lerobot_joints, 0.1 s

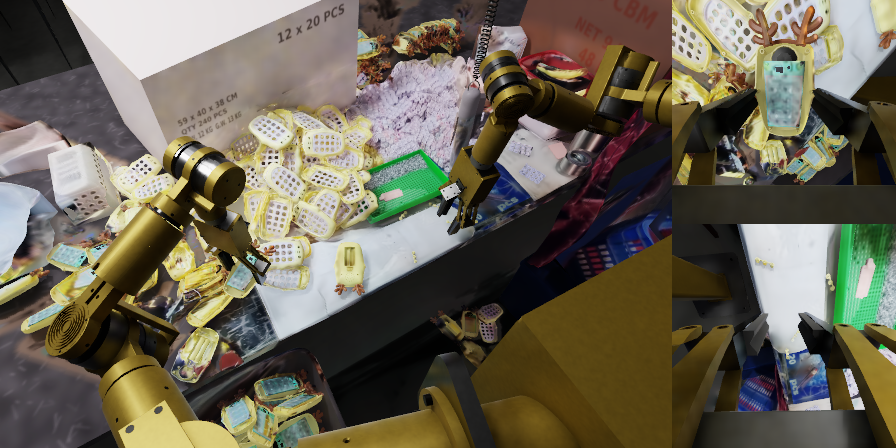R joints -29 77 39 -87 49 115 -15, 391 -157 85, 11 1 -99, 99 -11 11, 40. L joints 19 60 -28 -85 -72 102 -12, 473 315 89, 2 -8 -100, -80 -60 3, 67. Camera -33 356 927, 52 -26 -81, -46 -89 0
{"right_j1.pos": -29.1, "right_j2.pos": 77.3, "right_j3.pos": 38.9, "right_j4.pos": -87.3, "right_j5.pos": 49.3, "right_j6.pos": 114.6, "right_j7.pos": -15.1, "right_grip.pos": 44, "left_j1.pos": 18.7, "left_j2.pos": 60.4, "left_j3.pos": -27.5, "left_j4.pos": -85.1, "left_j5.pos": -72.1, "left_j6.pos": 102.3, "left_j7.pos": -11.8, "left_grip.pos": 74}

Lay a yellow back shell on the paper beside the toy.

{"right_j1.pos": -32.7, "right_j2.pos": 69.1, "right_j3.pos": 42.2, "right_j4.pos": -92.8, "right_j5.pos": 55.4, "right_j6.pos": 116.9, "right_j7.pos": -12.6, "right_grip.pos": 44, "left_j1.pos": 18.6, "left_j2.pos": 68.3, "left_j3.pos": -24.9, "left_j4.pos": -88.4, "left_j5.pos": -69.2, "left_j6.pos": 103.4, "left_j7.pos": -25.9, "left_grip.pos": 68}
